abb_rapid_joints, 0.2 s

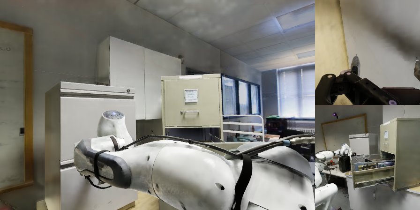R joints 76 57 -80 -78 52 130 93, 773 320 265, 63 -2 -78, 78 0 63, 88. Camera 46 515 552, 80 -60 3, -60 -80 -3
MoveAbsJ [76.2,56.7,-80.3,-78.2,51.8,129.9,92.8], vmax, fine, tool0;
g_MoveTo 87.6;

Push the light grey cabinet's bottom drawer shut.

MoveAbsJ [73.5,57.5,-79.4,-75.3,52.7,129.7,93.6], vmax, fine, tool0;
